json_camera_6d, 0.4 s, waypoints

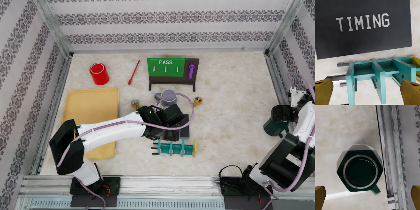R 531 49 902, 20 17 96, 98 5 -21, 92. L 29 115 910, 20 24 95, 97 6 -22, 73. Camera 963, -3 -51 -86
{"right": {"position": [0.531, 0.049, 0.902], "rotation": [0.083, -0.984, 0.159, 0.976, 0.049, -0.210], "gripper": 0.092}, "left": {"position": [0.029, 0.115, 0.910], "rotation": [0.107, -0.969, 0.223, 0.974, 0.057, -0.219], "gripper": 0.073}}

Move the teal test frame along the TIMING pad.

{"right": {"position": [0.524, 0.042, 0.897], "rotation": [0.055, -0.987, 0.149, 0.984, 0.028, -0.176], "gripper": 0.093}, "left": {"position": [0.052, 0.146, 0.893], "rotation": [0.070, -0.972, 0.223, 0.983, 0.029, -0.179], "gripper": 0.073}}
